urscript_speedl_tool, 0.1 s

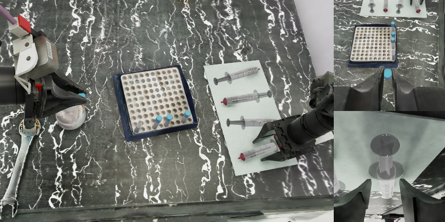R 346 683 218, -15 99 -5, 32 0 -95, 45. L -82 473 234, 93 28 26, 26 1 -96, 14. Camera 703, 13 90 41, 99 -14 0

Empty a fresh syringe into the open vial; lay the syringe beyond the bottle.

speedl(in_tool([0.000, 0.000, 0.000, 0.00, 0.00, 0.00]), a=5) # right
rq_move(134) # right
speedl(in_tool([0.000, 0.000, 0.000, 0.00, 0.00, 0.00]), a=5) # left
rq_move(255) # left
